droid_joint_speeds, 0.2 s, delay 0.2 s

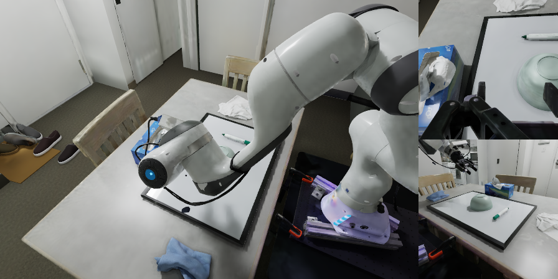R joints 43 22 -15 -114 -50 110 -36, 564 97 216, 22 -79 -57, -97 -14 -19, 71. Camera 259 565 799, 31 -63 -71, -90 -44 0

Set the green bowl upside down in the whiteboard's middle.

[-0.03, -0.01, 0.03, -0.01, -0.02, 0.00, 0.02, 0.20]
